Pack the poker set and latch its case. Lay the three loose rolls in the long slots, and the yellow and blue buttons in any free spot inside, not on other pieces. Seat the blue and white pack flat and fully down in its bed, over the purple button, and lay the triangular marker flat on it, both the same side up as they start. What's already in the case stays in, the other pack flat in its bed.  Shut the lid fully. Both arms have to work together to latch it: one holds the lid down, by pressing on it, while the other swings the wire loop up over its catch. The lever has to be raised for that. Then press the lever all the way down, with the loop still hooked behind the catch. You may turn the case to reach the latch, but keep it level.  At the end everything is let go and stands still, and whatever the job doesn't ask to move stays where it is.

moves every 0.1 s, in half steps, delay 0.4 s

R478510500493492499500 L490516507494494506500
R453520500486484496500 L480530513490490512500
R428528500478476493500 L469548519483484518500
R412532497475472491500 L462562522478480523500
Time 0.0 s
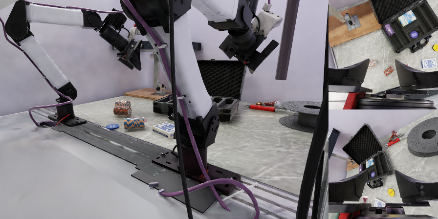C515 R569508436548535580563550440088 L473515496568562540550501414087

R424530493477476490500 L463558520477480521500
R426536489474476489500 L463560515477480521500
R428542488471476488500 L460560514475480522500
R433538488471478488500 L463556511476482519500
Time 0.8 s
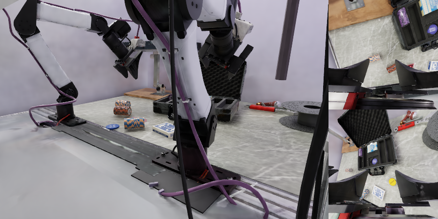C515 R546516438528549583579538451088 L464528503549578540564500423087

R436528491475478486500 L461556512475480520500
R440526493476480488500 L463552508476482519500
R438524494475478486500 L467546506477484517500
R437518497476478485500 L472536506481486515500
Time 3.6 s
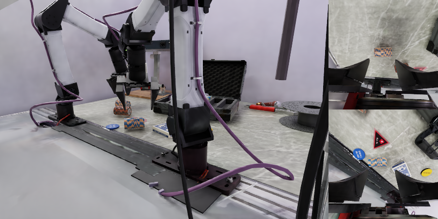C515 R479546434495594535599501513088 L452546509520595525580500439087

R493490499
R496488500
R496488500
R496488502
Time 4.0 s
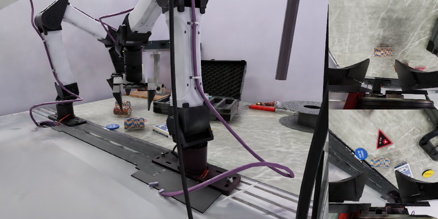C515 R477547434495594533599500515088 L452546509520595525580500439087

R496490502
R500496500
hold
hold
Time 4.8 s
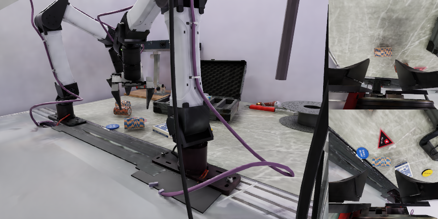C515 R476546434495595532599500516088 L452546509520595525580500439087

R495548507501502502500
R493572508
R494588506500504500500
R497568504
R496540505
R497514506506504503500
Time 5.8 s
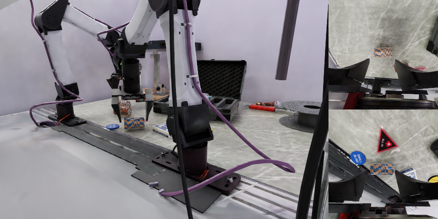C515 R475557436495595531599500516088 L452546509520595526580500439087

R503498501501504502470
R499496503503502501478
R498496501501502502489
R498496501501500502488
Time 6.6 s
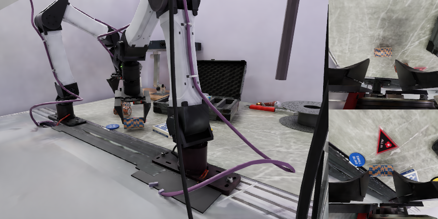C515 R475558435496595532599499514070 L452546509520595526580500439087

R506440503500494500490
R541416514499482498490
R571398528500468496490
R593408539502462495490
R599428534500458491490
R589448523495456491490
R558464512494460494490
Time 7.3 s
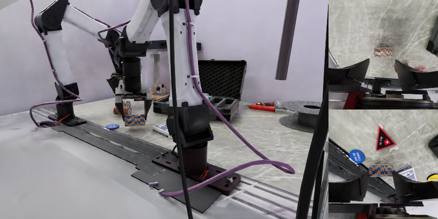C515 R479552436495595530598499518070 L452546509520595526580500439087

R559464517495460496490
R562464524498460496490
R575460531498458496490
R563466530501466497490
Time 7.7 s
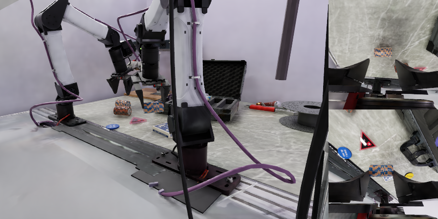C515 R493545441496595530596496528070 L452546509520595526580500439087

R562472528498464496490
R563480525495462496490
R571482528494458497490
R564486527495466496490
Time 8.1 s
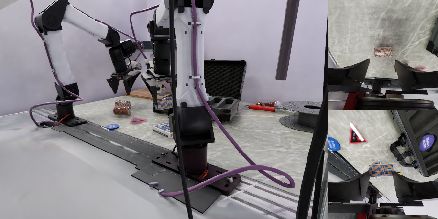C515 R504542443494596528591494541070 L452546509520595526580500439087

R566488526495464496490
R563488525494462497490
R572486530495458498490
R561488526495466498490
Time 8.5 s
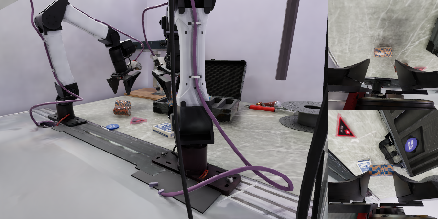C515 R516539447493596527585491551070 L452546509520595526580500439087

R567490524495466498490
R564492523495462498490
R574492529493460499490
R562492524495466498490
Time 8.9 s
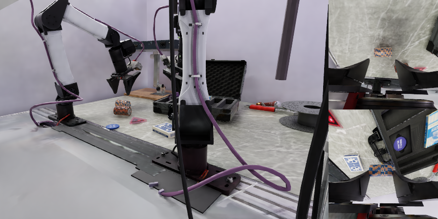C515 R529537451493596525577489563070 L452546509520595526580500439087

R566492522495466498490
R559494518493464499490
R560494520494464501490
R559496521494468501490
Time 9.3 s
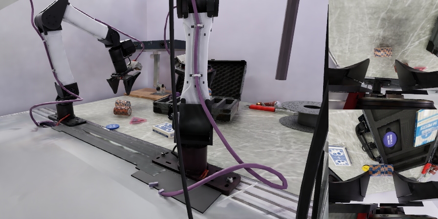C515 R540536455493597523569488572070 L452546509520595526580500439087

R539498509495474503490
R528498506495476503490
R519498506496478505490
R521498509496480505490
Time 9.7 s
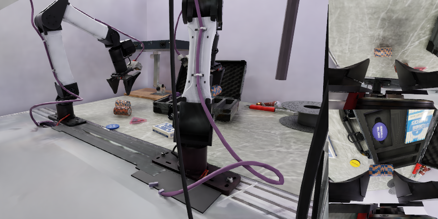C515 R551536459493597521559487579070 L452546509520595526580500439087

R523498510496484505490
R519500506496486505490
R515500503496486505490
R513500502496486505490
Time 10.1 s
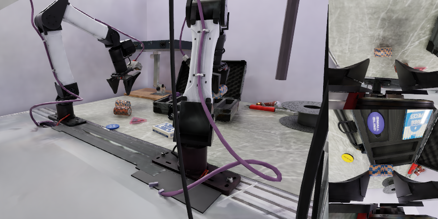C515 R555535460493598520553487584070 L452546509520595526580500439087

R514500506496486505490
R512500505497488506490
R508502503497492506490
R502502499497494506490
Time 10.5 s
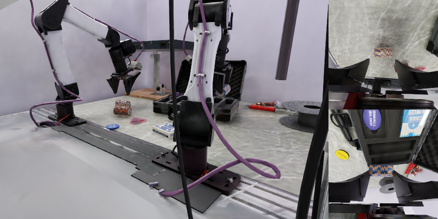C515 R559535461493598519549487586070 L452546509520595526580500439087

R497500499497494506490
R496500500497494506490
R496500502497494506490
R498500501498496505490
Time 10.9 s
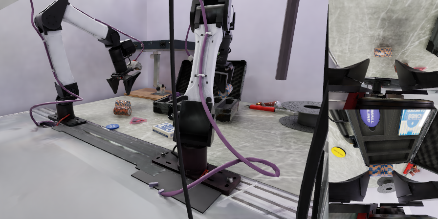C515 R561535461493598518547487587070 L452546509520595526580500439087

hold
R498502496
hold
hold
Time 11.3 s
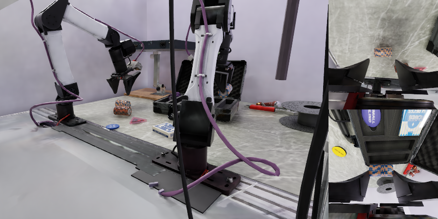C515 R560535462491598518546488588070 L452546509520595526580500439087

hold
hold
hold
R498518501 L501524502502496499500
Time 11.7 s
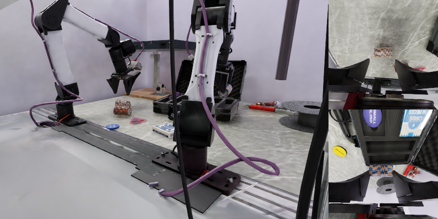C515 R560535461490598517545489589070 L452546509520595526580500439087

R497534499501498502490 L501548502500492500500
R495554496 L501572502500488500500
R494568494498498505490 L496590497496484502500
R496564497 L496568497499486503500
R497558504504498503490 L498538501502490499500
R500542504 L499516503504494498500
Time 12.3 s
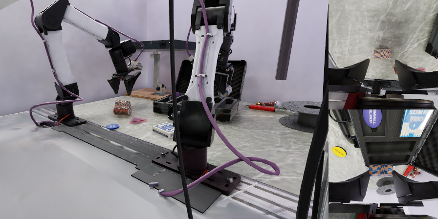C515 R560539461489598516545491589070 L453549509521594527580499441087

R499526503 L497512499
R501514502 L492514493
R501512497 L488514490
R499514494 L488512490498498505469
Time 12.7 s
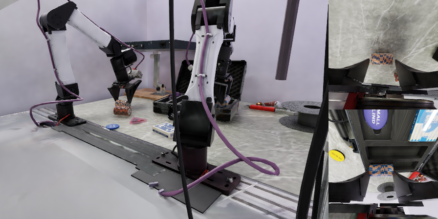C515 R559546460487598515544493589070 L453556510519594527583499444087

R498514492 L493506495499498503469
R499510494 L498502496499500503478
R498504496 L498502496499500503489
L498502496498500501489
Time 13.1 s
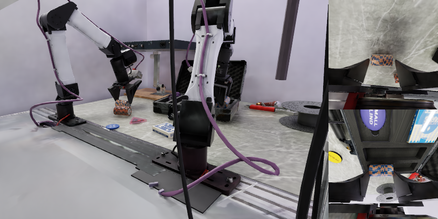C515 R559547462487598517544491589070 L453558510519594527584499445078

L497500499499500503489
R498498501501500502514
R499498498501500502509
R497498499501500502508
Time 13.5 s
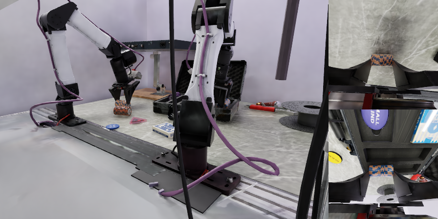C515 R559549461486598516544492589070 L453558510519594527584499446068

hold
R500498496
R500498496
R500498496
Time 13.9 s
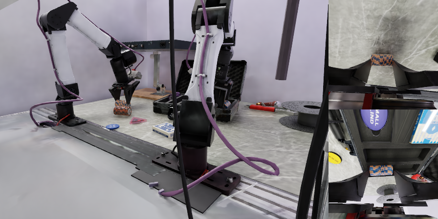C515 R559549461486598516544491589079 L453558510519594527584499446068

R500498496 L497478499500502500490
L500454500500504500490
R496472497 L512436498500520500490
R495446496 L533420498503536494490
R472442481500506500500 L552422500506544490490
R448446471501512502500 L559434492505548488490
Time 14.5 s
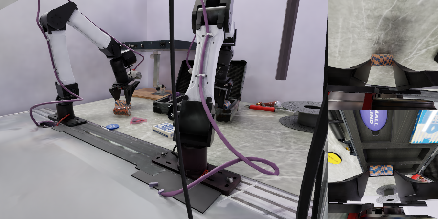C515 R559549461486598517544491589079 L452558509517595527584500446068

R429462456500516504500 L560444484502546487490
R414484448497518506500 L559454483501544488490
R413500451497520506500 L561458483500544487490
R415510454497524506500 L564462484498544488490
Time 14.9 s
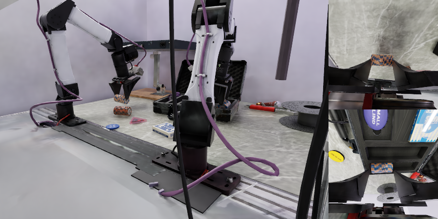C515 R559545460486598517545491589079 L453551509516596524578503437068

R439506474500522504500 L557468488500536487490
R441504479502522504500 L559468487500536487490
R440506477504522503500 L562468485499536485490
R427512464502524504500 L569466484499540485490
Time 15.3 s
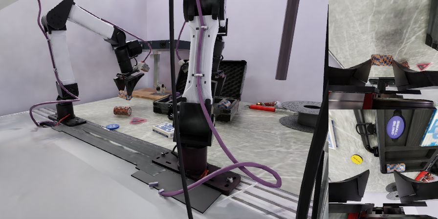C515 R546542450484598515550495586079 L458546506519596521565503424068

R439506474502520504500 L563466487499534485490
R440504477502522504508 L562468485499536485490
R440508477502524504508 L561468483499536485490
R429516465500524504506 L567468481499540485490
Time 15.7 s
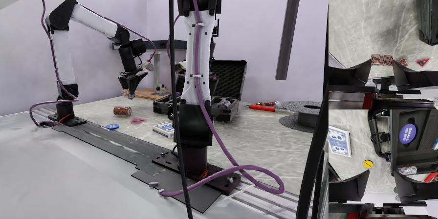C515 R535543442483597515558498582079 L464544504521596517552503415068

R440512473500520504500 L560468482498534483490
R442508476502522504500 L562468481498536483490
R440510477502524504500 L562468481496538484490
R428516466500526504500 L570468479496542484490
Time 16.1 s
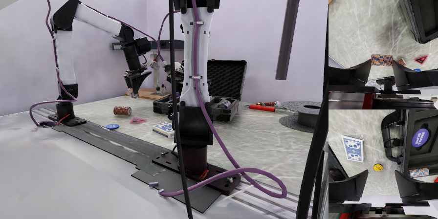C515 R525544435482597516564499577086 L469543503523596513541503409068

R441512474501520502500 L562470481496536484490
R444510475501524502500 L568470475496540484490
R444512475503526501500 L575468471496548484490
R457512482502522499500 L570468474496542484490
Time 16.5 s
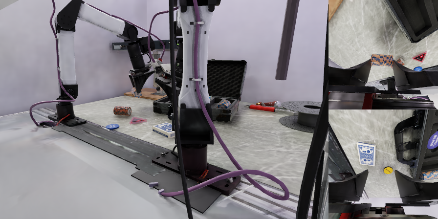C515 R516545430480597517568501573086 L473542501525596510530502404068

R472508494501516497500 L577470471496546484490
R495504512503514496500 L575468467494550485490
R504506516503512496500 L587468463494558485490
R503506514503508496500 L590468461493560483490
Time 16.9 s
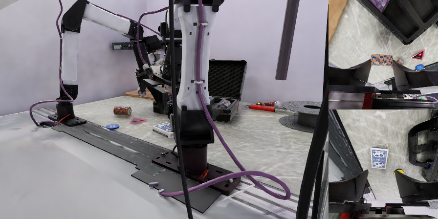C515 R505546422479596517573504569086 L482541499526596504511501401068

R505506513502506495500 L570472465492548484490
R504506512502506495500 L559472466493544486490
R502506508 L552470470493540486490
R501506506 L554470469493538486490
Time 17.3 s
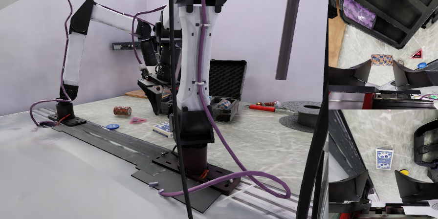C515 R504546422479596518575504566086 L491540496526596498490501400068

R499504503 L554470469492536484490
L544472472492528484490
L538474473491524487490
L538472473491522487490
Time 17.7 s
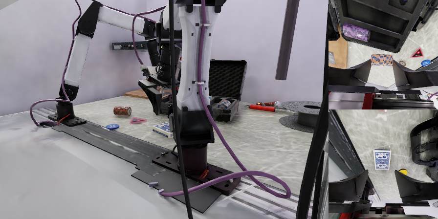C515 R505547424482596520578502563086 L496540495525597494475500403068

L542472473492524484490
L543474470492524484490
L541472471492524484490
L536472474492520484490
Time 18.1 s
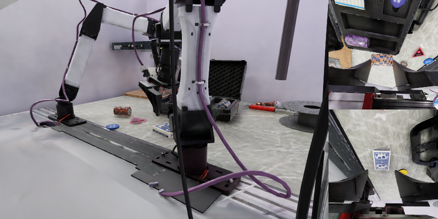C515 R505547424482596519578502563086 L499540494524597491467500406068

L531472477490516485490
L525474478490512485490
L525474480490510485490
L525474480492510484490
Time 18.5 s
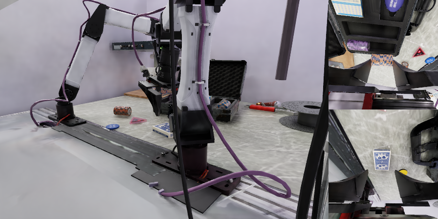C515 R504547424482596519578502563086 L502540493524597489460500408068

L525474480492510484490
L524476481493508486490
L518480483493506488490
L512484489495504491490
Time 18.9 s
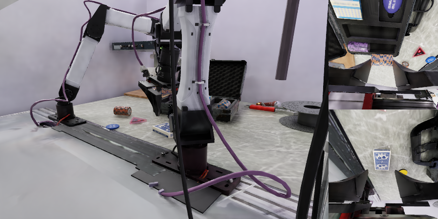C515 R504547424482596519578502563086 L502539492524596488458499409068

L509488495499502494490
L505490502
L504490503
L504492503
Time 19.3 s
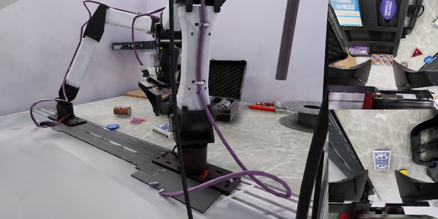C515 R504547424482596519578502563086 L504538490527595484455497411068

L501492502
L501492502
L498492501
L498494501
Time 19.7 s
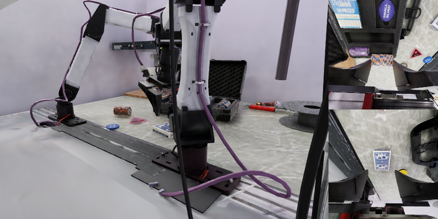C515 R504547424482596519578502563086 L505537490527595483455497411068

L498496501
hold
L498504501
L498506501
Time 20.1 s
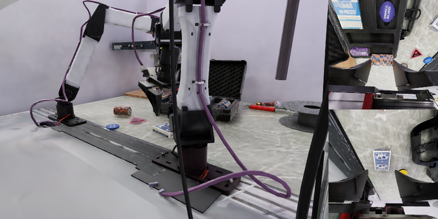C515 R504547424482596519578502563086 L505536490529594484455498411068

L498504501
L496504502
L497504504
L497504504
L500530500
L504556498501498502490
L506580494504498503490
L507588492504496503490
L510562497
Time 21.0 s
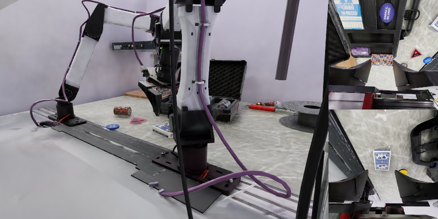C515 R504547424482596519578502563086 L505536489530594484454499411068

L513538502
L508522507
L504518507
L497520504
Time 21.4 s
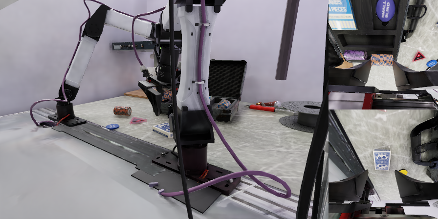C515 R504547424482596519578502563086 L505546488528595484454499411068

L495520503501496506490
L492520502499498507514
L492520502498498505509
L494518501498500505508
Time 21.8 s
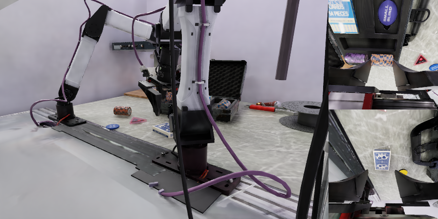C515 R504547424482596519578502563086 L507546488531594486455501411068

L493518499498500505500
L493516499498500505500
L493514499498500505500
L493512499
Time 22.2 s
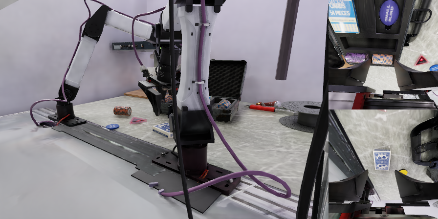C515 R504547424482596519578502563086 L507547489531594487456502410077

L496506500
hold
R500526500 L497472499
R499554503 L497448499500498500500
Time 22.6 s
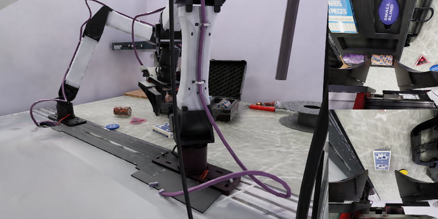C515 R504547424482596519578502563086 L507549488530594486456501410077

R497580504498500496500 L485442497500482500500
R497602499495500496500 L475444495501466497500
R499580498 L457456491501452497500
R502548504 L446458488502444495500
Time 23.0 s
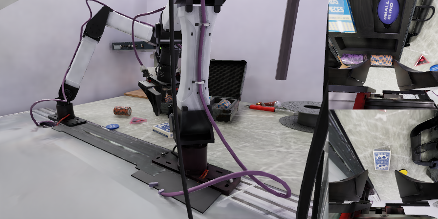C515 R504548424482596521578501563086 L506548488528595486456500410077

R504522507505504497500 L450462486503440492500
R505516504505504497500 L460466489505440488500
R507516496 L465474489505440488500
R508516494 L465478489505438488500
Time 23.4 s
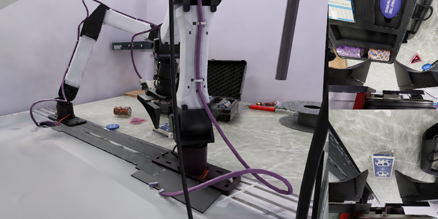C515 R503559424482597517577503564086 L499546487526596490472497404077

R509514491498504496467 L466478491505438488500
R506508494498502496467 L466478491505438488500
R504504498499502498477 L464480492507438487500
R504502498499500498490 L464482492507436487500
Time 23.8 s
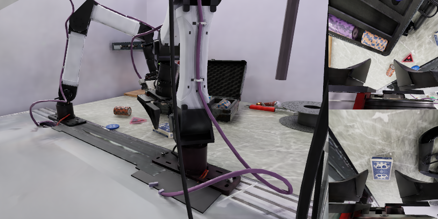C515 R503559425482596519577502564086 L491545485527596497496498400077

R502478499499500498490 L461484491505436488506
R503452501499498498490 L462484493505436488506
R512432519501492497490 L466486495506440490507
R521412539503486496490 L468486494506446490500
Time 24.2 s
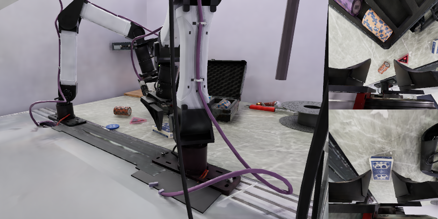C515 R504560424483597519577501563064 L482545482526596507528500404077

R524410553505482497490 L476486497507454492500
R534424561503480494490 L471488497505456493500
R540448558496478493490 L470490498506456494500
R544460558494476492490 L464492496506458494500
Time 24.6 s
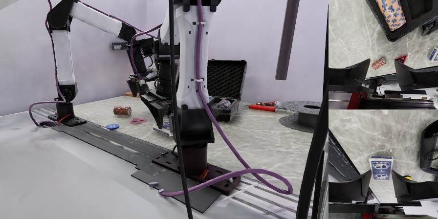C515 R504557425485597517577501564064 L476546480524596515551500414084

R548462565496474493490 L463492495507458496500
R546460571499472494490 L461492495505458497500
R545462573501472493490 L461492495505456497500
R545466573501472493490 L460494496505456497500
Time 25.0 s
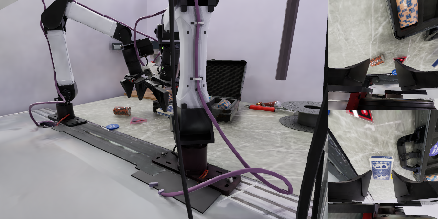C515 R509547436486597520573497568064 L472546479522595520568500426085

R545470573499472494490 L457494496505456497500
R547472572499472494490 L458494497506458499500
R547474572499472494490 L463494499506462499500
R545476564499474494490 L468494499506468499500
